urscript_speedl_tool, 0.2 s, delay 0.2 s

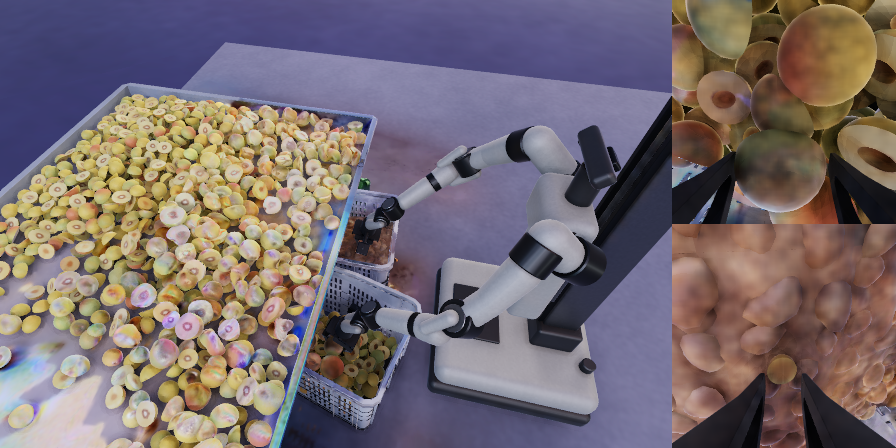R 104 1221 1022, -19 97 13, -95 -22 22, 24. L 7 1262 627, -26 96 2, 86 24 -45, 62. Camera 1399, 0 74 68, 100 -1 0

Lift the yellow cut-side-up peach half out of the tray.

speedl(in_tool([0.010, -0.014, -0.172, 0.00, 0.01, 0.00]), a=5) # right
rq_move(157) # right
speedl(in_tool([0.007, 0.002, -0.246, 0.02, 0.02, 0.01]), a=5) # left
rq_move(56) # left
